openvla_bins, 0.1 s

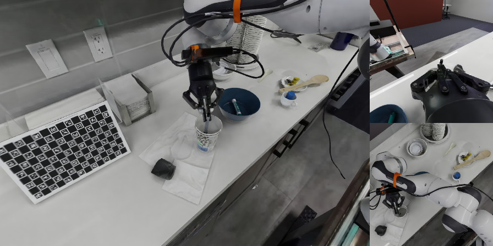R 66 -18 555, 13 98 -17, -99 11 -9, 9. Camera 567, 0 -67 -74

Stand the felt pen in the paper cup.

128 130 130 128 129 129 0
